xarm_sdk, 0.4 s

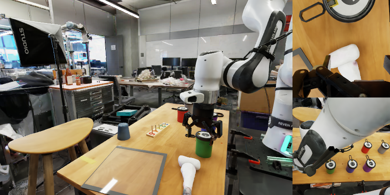R 323 252 116, 3 -2 -100, -97 24 -4, 82. Camera 251 832 426, 46 -86 -23, -88 -48 -1
arm.set_servo_cartesian([322.8, 251.6, 115.8, -177.8, -0.9, -104.0])
arm.set_gripper_position(846)

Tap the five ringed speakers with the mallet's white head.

arm.set_servo_cartesian([333.1, 311.1, 92.2, -179.9, 0.0, -89.0])
arm.set_gripper_position(850)
